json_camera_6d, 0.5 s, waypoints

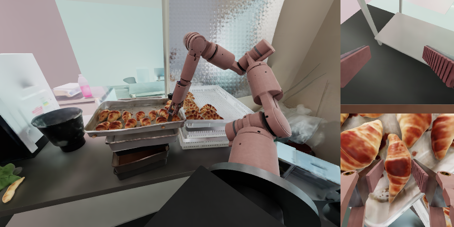R 11 19 586, -25 76 60, 51 -42 75, 46. L -729 632 389, -53 35 77, 69 -34 64, 81. Base. Head -44 29. Camera 567, 0 -87 -48
{"right": {"position": [0.011, 0.019, 0.586], "rotation": [-0.827, -0.486, 0.282, 0.505, -0.424, 0.752], "gripper": 0.046}, "left": {"position": [-0.729, 0.632, 0.389], "rotation": [-0.484, -0.872, 0.066, 0.694, -0.337, 0.637], "gripper": 0.081}, "base": [0.000, 0.000, 0.000], "head": [-0.770, 0.498]}

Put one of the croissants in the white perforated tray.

{"right": {"position": [0.011, 0.019, 0.586], "rotation": [-0.828, -0.486, 0.281, 0.504, -0.424, 0.752], "gripper": 0.037}, "left": {"position": [-0.729, 0.632, 0.389], "rotation": [-0.485, -0.872, 0.066, 0.694, -0.338, 0.636], "gripper": 0.081}, "base": [0.000, 0.000, 0.000], "head": [-0.769, 0.497]}
